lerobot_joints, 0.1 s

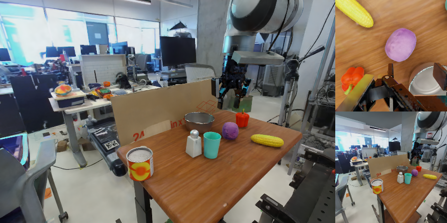R joints -15 24 10 -121 -4 145 18, 584 -47 115, 2 5 -100, 36 93 5, 60. Camera 266 426 293, 77 -54 -34, -57 -82 -1
{"j1.pos": -15.3, "j2.pos": 23.9, "j3.pos": 9.9, "j4.pos": -120.7, "j5.pos": -3.5, "j6.pos": 145.0, "j7.pos": 17.5, "grip.pos": 68}

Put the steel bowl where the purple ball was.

{"j1.pos": -18.8, "j2.pos": 27.8, "j3.pos": 12.1, "j4.pos": -111.9, "j5.pos": 1.2, "j6.pos": 140.9, "j7.pos": 10.8, "grip.pos": 52}
